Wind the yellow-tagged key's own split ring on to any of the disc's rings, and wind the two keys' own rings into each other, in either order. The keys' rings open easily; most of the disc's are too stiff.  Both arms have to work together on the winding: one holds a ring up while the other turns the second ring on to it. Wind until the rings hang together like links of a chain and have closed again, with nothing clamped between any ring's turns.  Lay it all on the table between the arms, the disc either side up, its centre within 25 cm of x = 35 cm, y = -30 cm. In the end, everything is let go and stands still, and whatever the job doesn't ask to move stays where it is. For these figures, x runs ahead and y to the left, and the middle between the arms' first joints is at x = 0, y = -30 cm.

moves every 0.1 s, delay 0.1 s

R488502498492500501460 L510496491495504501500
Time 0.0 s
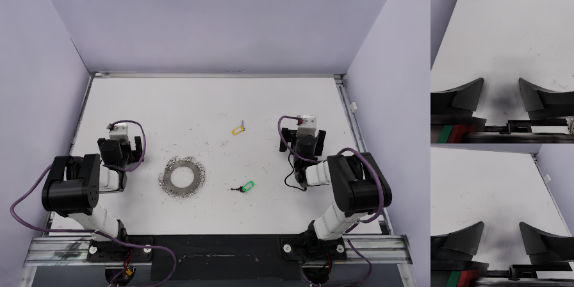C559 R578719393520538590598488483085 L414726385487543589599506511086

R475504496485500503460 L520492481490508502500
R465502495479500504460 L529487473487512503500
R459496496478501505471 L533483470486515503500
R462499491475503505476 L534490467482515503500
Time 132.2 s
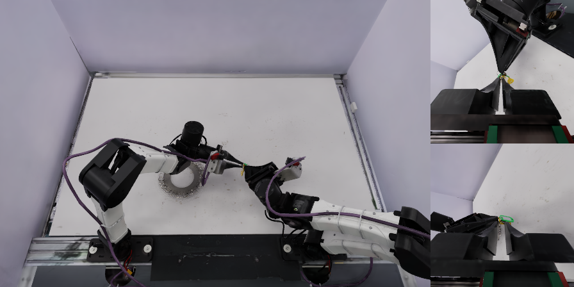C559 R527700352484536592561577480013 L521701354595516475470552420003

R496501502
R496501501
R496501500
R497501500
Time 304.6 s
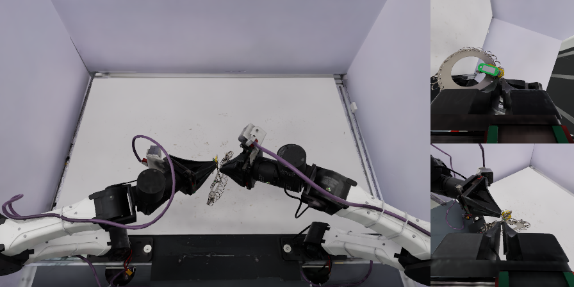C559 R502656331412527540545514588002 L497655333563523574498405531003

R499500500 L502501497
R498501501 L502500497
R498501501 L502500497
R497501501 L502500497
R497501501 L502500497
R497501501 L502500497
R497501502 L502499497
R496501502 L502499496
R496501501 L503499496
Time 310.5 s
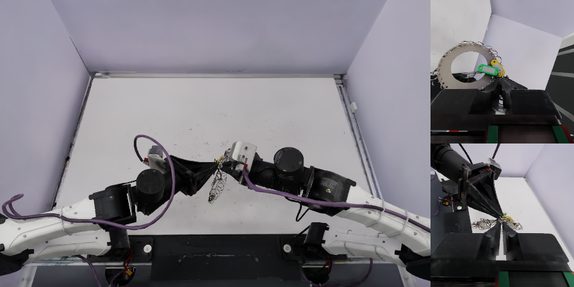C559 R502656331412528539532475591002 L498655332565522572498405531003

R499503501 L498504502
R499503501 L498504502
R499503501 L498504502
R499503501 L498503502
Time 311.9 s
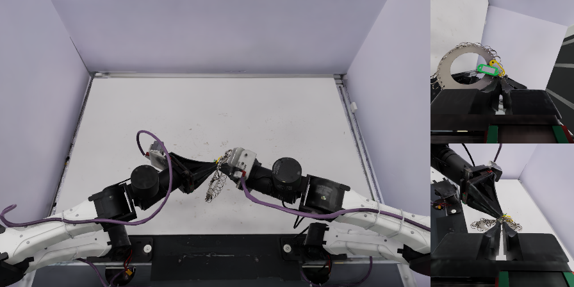C559 R502658331414522546540471587002 L498657332573517567501403524003

R502499498498504510499 L500496498507509498498
R502498497496501513499 L500495498506508498498
R503498496494499514499 L500495498505506498498
R502498495493497515499 L500495498504505498498
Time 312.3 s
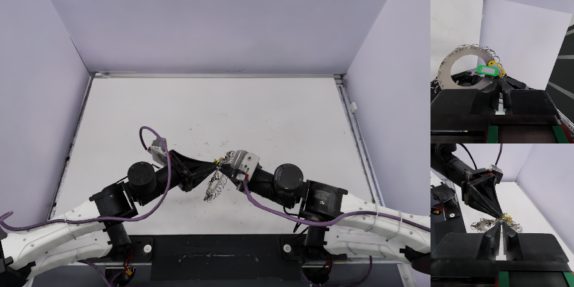C559 R502658331414514549545475586002 L498657332578513561502402518003

R502499495493496514499 L499495499504504498498
R502501495493495514499 L498497500503504499498
R501502496494496510499 L498498501502503499498
R500502496495496506499 L498499502
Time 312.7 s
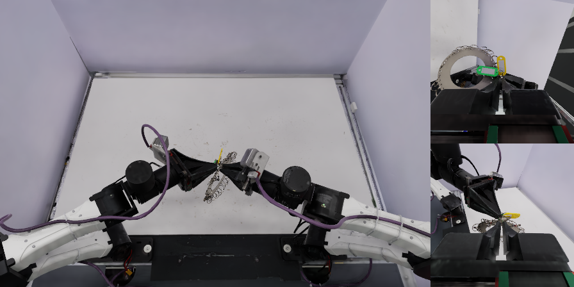C559 R503658331412506547546483587002 L498656332581510558502401515003

R500502496496497503499 L498499503
R499503495497497502499 L498501503
R499504495497497501499 L497502504
R499504495497497501499 L497502504
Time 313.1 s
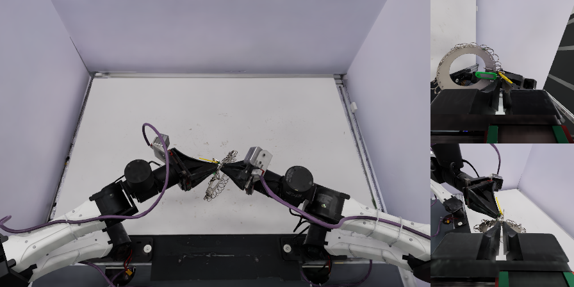C559 R503657331412504547546486588002 L498655331582509556501401514003

R499504495498497501499 L497501504
R499504495498497501499 L498501504
R499503496 L498500504
R499503497 L497500505500497500498
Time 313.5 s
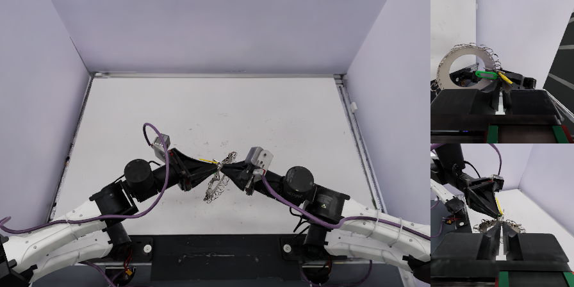C559 R503657331411504546546488588002 L499656331583509555501401514003

R499503497 L497500505500496500498
R499503497 L497500505500497500498
R499502497 L498500504500497500498
R499502498 L498500505500497500498
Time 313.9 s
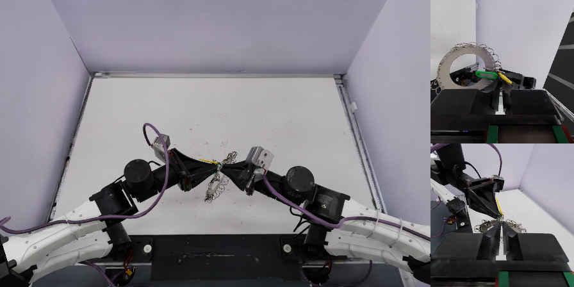C559 R503657331411503546545489589002 L498656331583509555501401514003

R499502498 L498500504
R499502498 L498500504500497500498
R499502498 L498500504
R499502498 L499500503
R499502498 L499500503
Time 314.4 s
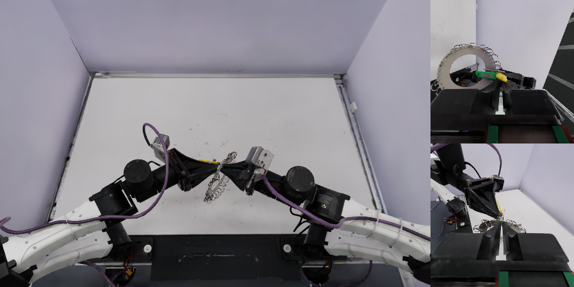C559 R503657331411503546545489589002 L498656331583509555501401514003

R499502498 L499500502
R499502498 L499500502
R500502498
R500502499
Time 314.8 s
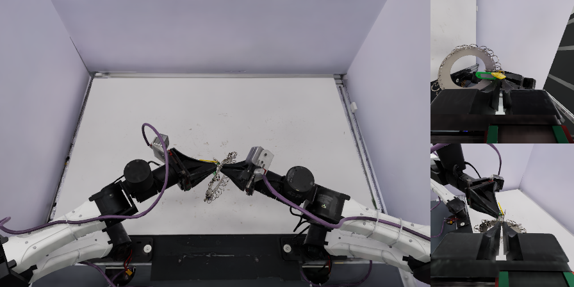C559 R503657331411503546545489589002 L498656331582509556501401514003

R500502499
R500502500
R500502499
R500502500
R500502500
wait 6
R500502499
R500502499499500501499
R500503500498500502499
R501504500498500503499
R501505500497500503499
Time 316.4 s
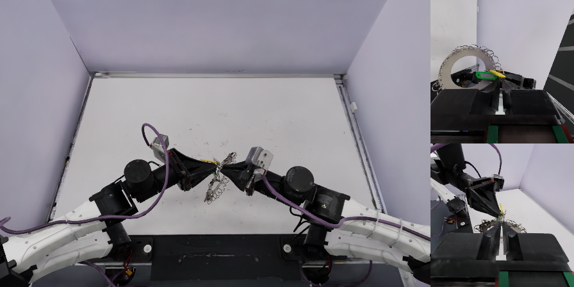C559 R503658331411504545545489589002 L498656332582510557502401514003

R500504499497500504499 L500497500
R500503500498500503499 L500496500
R500503500 L500496500
R500502500 L501496500
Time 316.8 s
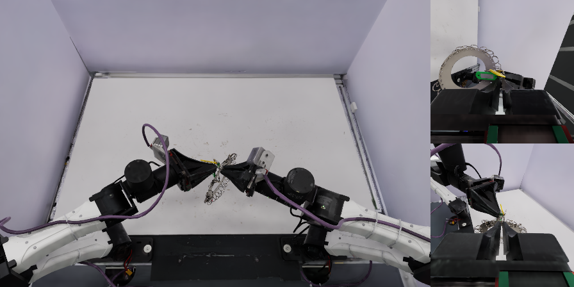C559 R503659330411502545545492589002 L498657331582510556502401515003

R500502500 L501496500
R500502500 L500496500
R500502500 L500496501
R500502500 L500496501
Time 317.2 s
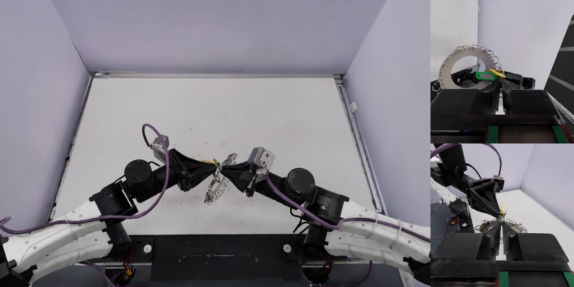C559 R503659330411501545545493589002 L498657331582510556502401515003

R500502500 L501496500
R500502500 L501496500
R500502500 L500496500
R500502500 L500496501
L500496500
L500496500
L500496500
L500496500
R500502500 L500496500
R500502500 L500496499
R500502501 L500497500
R500502501 L500497500
R500502500 L500497500
R500502500 L500497499
R500502500 L500497500
R500502501 L500497500
R500502500 L500497500
R500502500 L500497500
R500501498498497500499 L500497498501503499498
R500501496497495501499 L500497496502506498498
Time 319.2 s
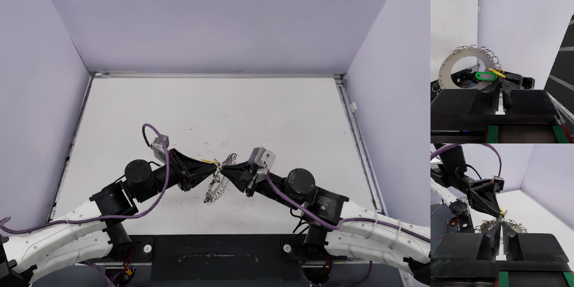C559 R503659330411501545545493589002 L498657332582510556502401515003

R501500493495492502499 L501498493502509498498
R501500490495491503499 L501499491502511498498
R501502489494490503499 L501500490503511498498
R500504489494490503499 L501502489503511498498
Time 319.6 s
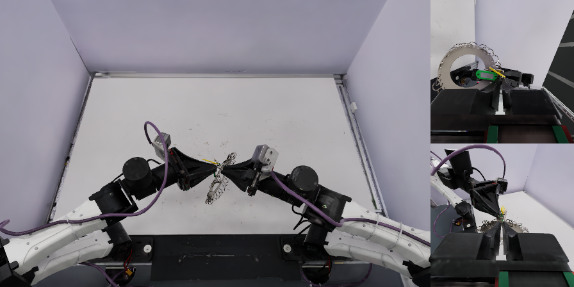C559 R504657329408498539539498592002 L498655330586507550501401514003

R499505489494489501499 L501504489503512498498
R499505489494488500499 L500504489503513498498
R499505488495487499499 L501504488503514498498
R499505487496487499499 L501504487503514499498
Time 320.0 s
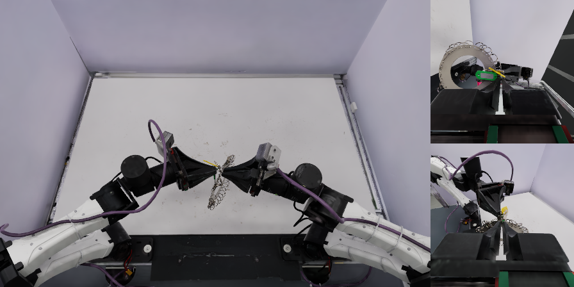C559 R504657327405497531531502595002 L498655328591505541499401512003

R499505486496487499499 L500504486503514499498
R499505485496486499499 L500504485503514498498
R499505488497489499499 L500504488503511499498
R499505491497492499499 L500505491502508500498
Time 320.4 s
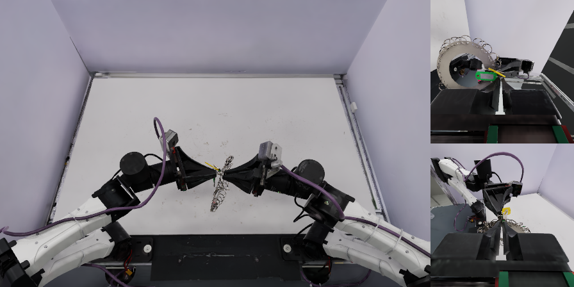C559 R504656325403497522522504597002 L498655326595502532498401511003

R499504493498495499499 L499505494501505500498
R499505495498497499499 L499506496501503501498
R499506498 L499507498
R499506498 L499508499
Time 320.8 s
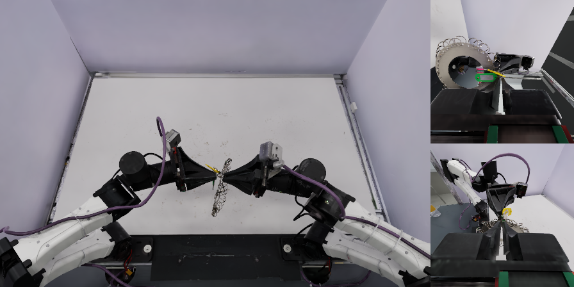C559 R504656324402496517517505598002 L498654324596500527497400509003

R500506499 L499507500
R500504499 L499506500
R500503500 L500505500
R500503500 L500504500
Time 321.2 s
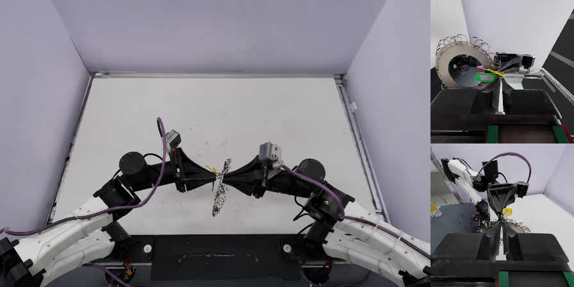C559 R504657323401497517517506598002 L498655324596500527498400509003

L500503500
L500502500
hold
hold
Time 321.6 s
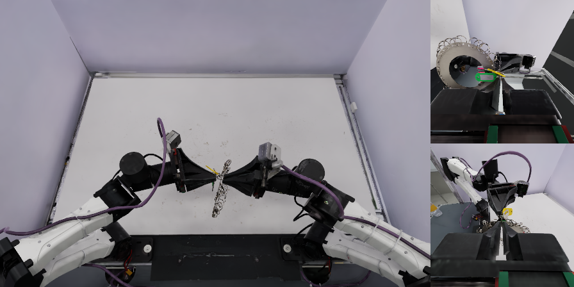C559 R504657323401497517517506598002 L498656324596501527498400509003

hold
hold
hold
hold
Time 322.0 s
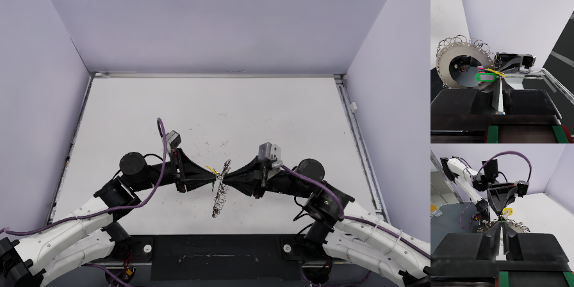C559 R504657323401498517517506598002 L498656324596501527498400509003

hold
hold
hold
hold
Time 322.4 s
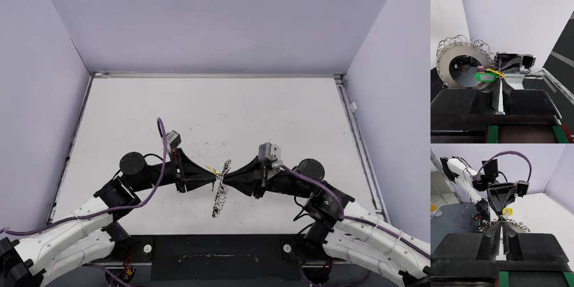C559 R504658323401498517517506598002 L498656324596501527499400509003

hold
hold
hold
hold
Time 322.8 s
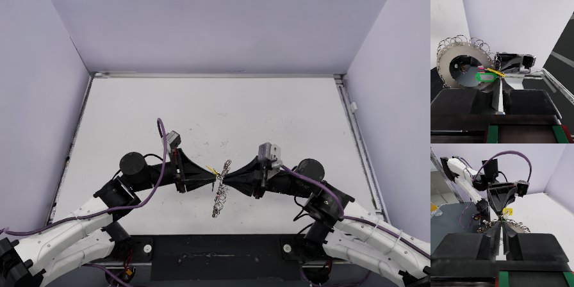C559 R504658323401498517516506598002 L498656324596501527499400509003

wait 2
R500498498500497500499 L500500498500503499498
R500498496500494500499 L500500496501506499498
R499498494500492500499 L501500493501509498498
R499497493499490500499 L501499492502511498498
R498495491500489501499 L501497491503512497498
R499492490500488502499 L501495489504514496498
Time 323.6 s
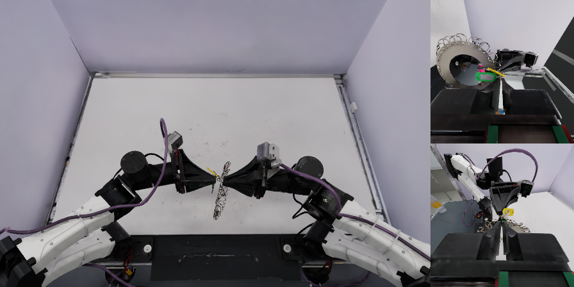C559 R504659322400500510510508599002 L498658323598502521500401510003

R498490489500487502499 L501493487504515495498
R498490488500486502499 L501493485504516495498
R498489487501486502499 L500493485505515495498
R498488488502487502499 L499492485505515495498
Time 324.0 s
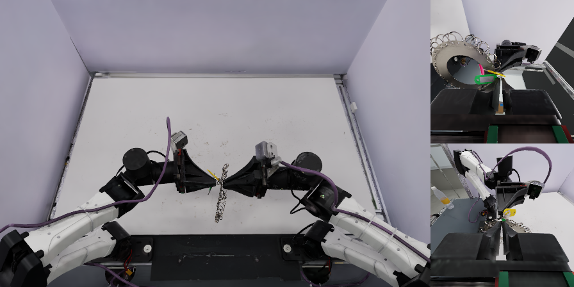C559 R504660320400500499499509600002 L498658321600500510499400509003

R498488489502487503499 L500492486505515495498
R499489490502487502499 L500492486505514495498
R499490491502488502499 L500493487504514496498
R498489490502488502499 L499493487504514496498
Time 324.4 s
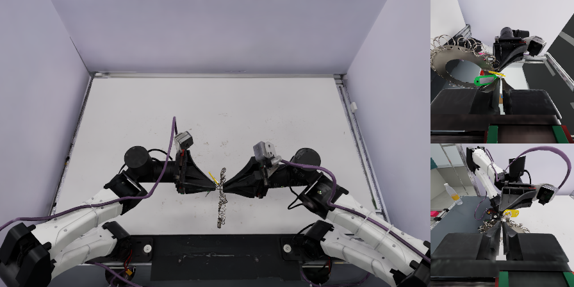C559 R504659318401500489489509599002 L498658319600498500498400507003

R498490491502488502499 L499493488505514496498
R498490492502488502499 L500493489505514496498
R499490496503492502499 L500493491504510497498
R499489498503495502499 L500492494503507497498
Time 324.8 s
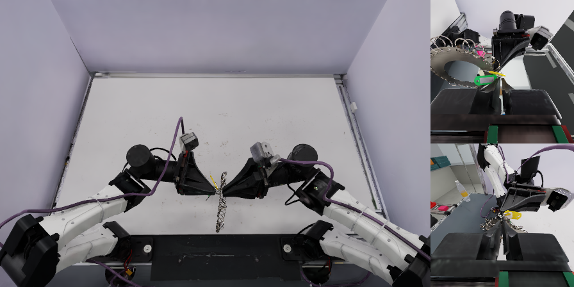C559 R504660315403501477477510597002 L498658316599496488497400506003

R499488500503499503499 L499491496503504497498
R499490502503500503499 L499491497502504497498
R499491502502501502499 L500493497502503498498
R499492502 L500494497501503499498
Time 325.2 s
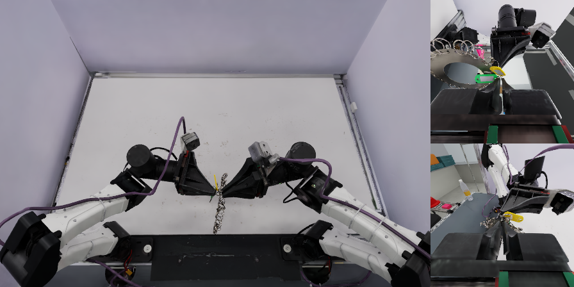C559 R503659315404500474474509596002 L498658315599495486495400504003

R499493502 L500494498501503499498
R499494502 L500495499
R500496502 L500496499
R500497502 L500498499
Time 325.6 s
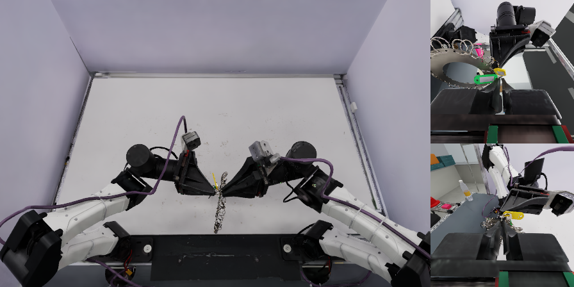C559 R503658315404500474474508596002 L498657315599494484494400504003

R500499502
R500500502
R500500502
R500500502
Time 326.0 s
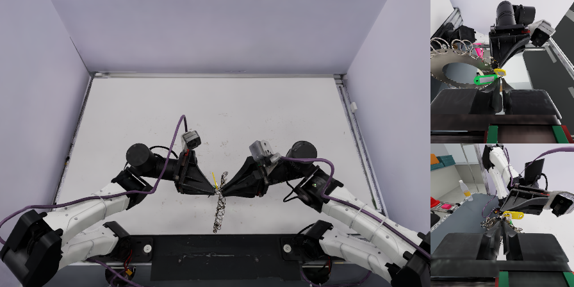C559 R503657315404500474474508596002 L498656315598493484494400504003

R500500502
R500500502
R500500502
R500501502
R500500502
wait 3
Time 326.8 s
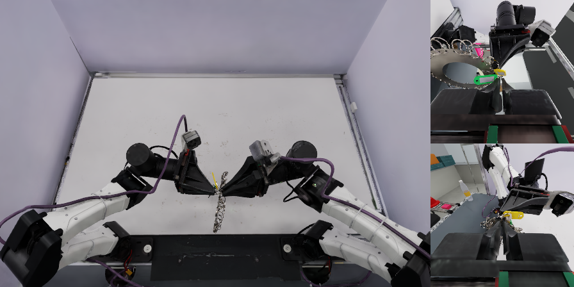C559 R503657315404500474474508596002 L498656315598494484494400504003

hold
hold
hold
hold
hold
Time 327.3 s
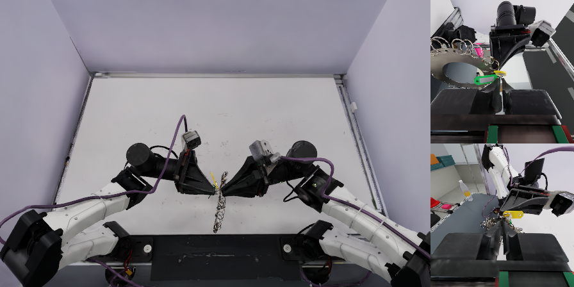C559 R503658315403500474474508596002 L498656315598494484494400504003

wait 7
R499500498501496500499 L500500497501503500498
R499500495501493500499 L500500494502506499498
R499500493501490500499 L501501492502510499498
R499499490501487500499 L500501490503512498498
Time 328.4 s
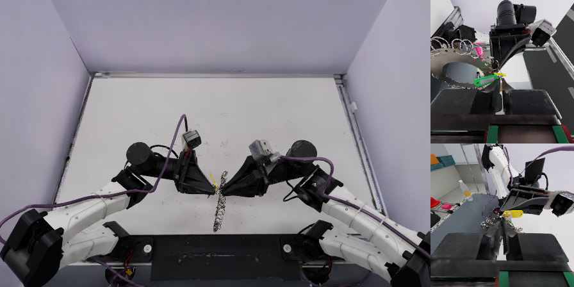C559 R503658315404500472472509596002 L498656315598494481494400503003

R499497489502486501499 L500500488503513498498
R499495489503485501499 L500497487503512498498
R499494489504485502499 L500496487503512497498
R499495489504485502499 L501496487503512497498
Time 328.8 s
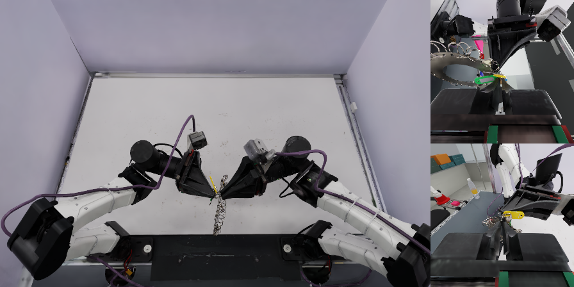C559 R503658313408502461462512592002 L498657313595493469493400501003

R500497491504489502499 L501498489501510498498
R500498493504492503499 L501499491500506499498
R500497495504495503499 L501498493499503499498
R500497495504495503499 L501498494
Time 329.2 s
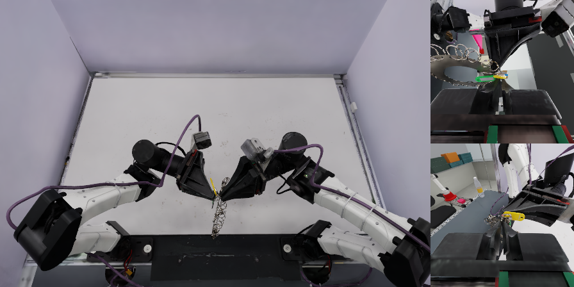C559 R503658312410502456456512589002 L498657312593493463492400499003

R500498496504496503499 L501499494
R500498496503496502499 L502499494
R499499496503497502499 L501500495
R499500498502498501499 L501501497
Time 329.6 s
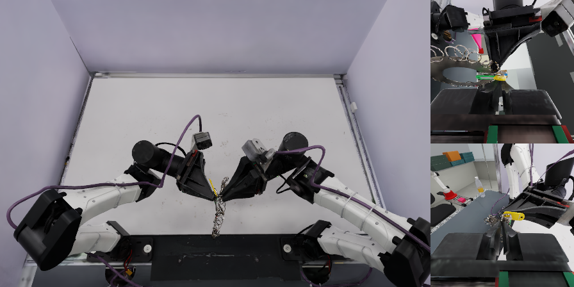C559 R503657311411501454454510588002 L498656311592492462491400500003

hold
R499501501
R499502501 L500502500
R499502501 L500502500
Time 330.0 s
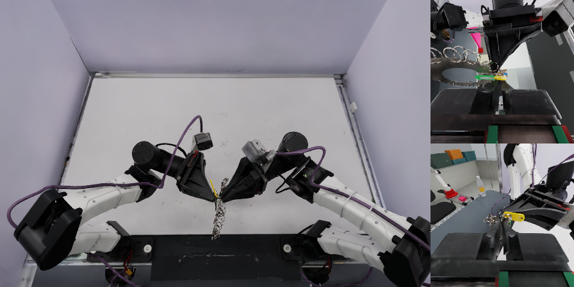C559 R503657310412501452452507588002 L498656310592492461491400500003

R499501501 L500502500
R499501501 L500502500
R499501501 L500502500
R499501501 L500502500
R499501502 L500502500
R499501502 L500502500
R499501502 L500502500
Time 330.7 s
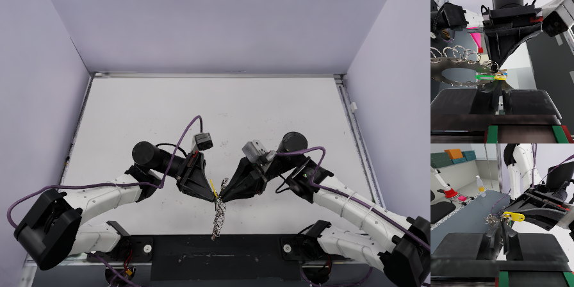C559 R503657310412501452452507587002 L498656310592492461491400500003

hold
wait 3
R500499498498500499499 L501500497501501500498
R500499495495499497499 L501500494501503500498
R500499492493498496499 L501500491501504500498
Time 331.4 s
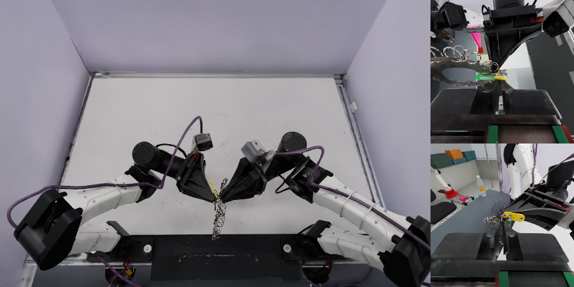C559 R503657310412501452452508587002 L498656310592492461491400501003

R501499490492498495499 L501500489501505500498
R501499490492498494499 L501500489502506500498
R501499490491498494499 L501499489502505499498
R501498490491498494499 L501499490502505499498
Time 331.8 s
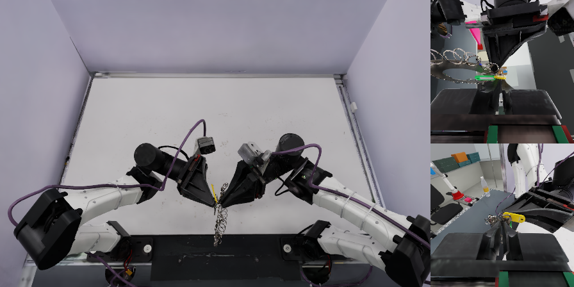C559 R503658306415502448449517584002 L498656306590492456492400501003

R501498491491498494499 L501499490502505499498
R501498491491498494499 L501499490502505499498
R501498491491498494499 L501499490502505499498
R501498494493499496499 L501499493502504499498
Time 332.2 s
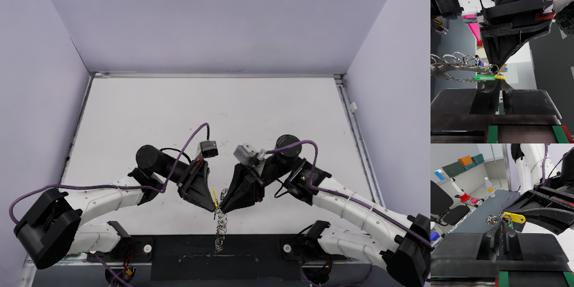C559 R503658303416502445448525581002 L498657304588493452492400500003

R501497494494499496499 L501498493502504498498
R501497494494499496499 L501498492502505498498
R501498495495499496499 L501498493502504498498
R501498497496500497499 L501499496502503499498
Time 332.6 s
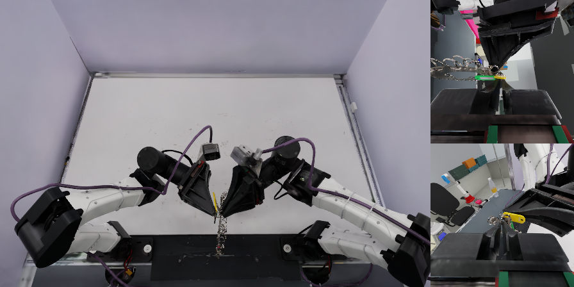C559 R503658301418503443447532578002 L498657301586492449491400500003

R501497500498501498499 L501498499
R501498501 L501498499
R500497501 L501498500
R500498501
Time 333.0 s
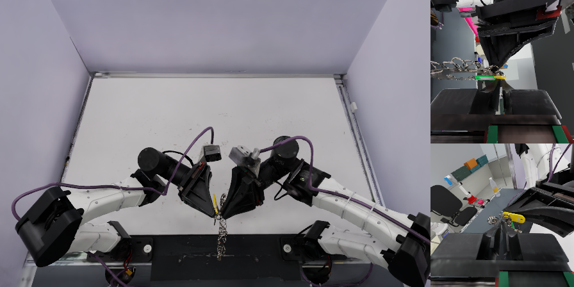C559 R503658300418503443447536577002 L498657301585492448491400500003

R500498501
R500497501
R500498501
R500497504504503503499 L500498504501499499498
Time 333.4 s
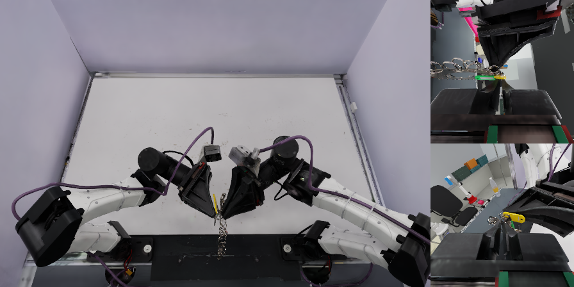C559 R503658300418503443447536577002 L498657301585492448491400500003

R500497507509505505499 L500498507501497499498
R500497510513507506499 L500498510500496500498
R500496512515508507499 L499498513500494500498
R500496511513507506499 L499498512500495500498
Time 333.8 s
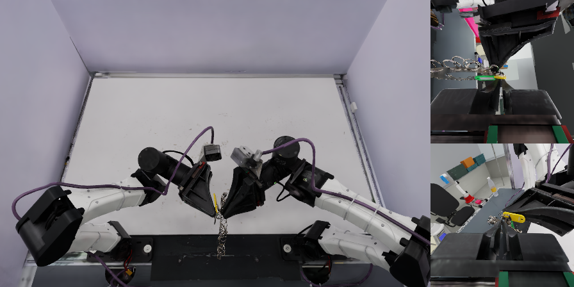C559 R503657301416505446450530581002 L499656302586492449491400499003

R500497511513506506499 L499499513499494500498
R500497511514506507499 L499499513498494501498
R500497510513505506499 L499499512498494501498
R501497507510503505499 L500499510498495501498
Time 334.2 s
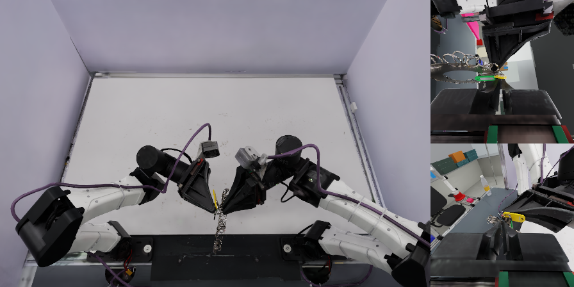C559 R503657303413507452454521586002 L498656304587492451490400499003

R501497505506501503499 L500499507499496501498
R501497504504500503499 L500499506499497501498
R500496503503500503499 L500499506499497500498
R500495503503500503499 L499498506499497500498
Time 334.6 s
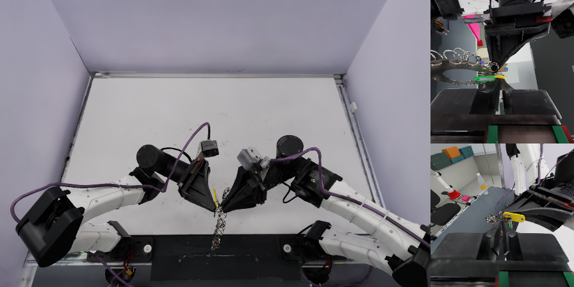C559 R503658304412508454455517588002 L499657305588493452491400499003

R500495502503500503499 L499498505
R500495501503499503499 L499498503
R500496499502498503499 L499498501
R500496498502498502499
